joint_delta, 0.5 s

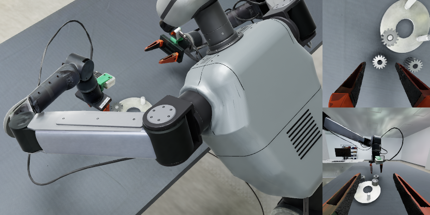R joints 1 129 -85 109 -49 -145, 384 -137 150, 13 97 22, 99 -13 0, 63. L joints -23 151 -73 18 74 5, 415 101 63, 2 -21 -98, -99 -11 0, 63. Camera -390 706 1218, 43 -49 -76, -75 -66 0

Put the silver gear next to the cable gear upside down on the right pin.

R500500500500500500501 L533500490547491458501
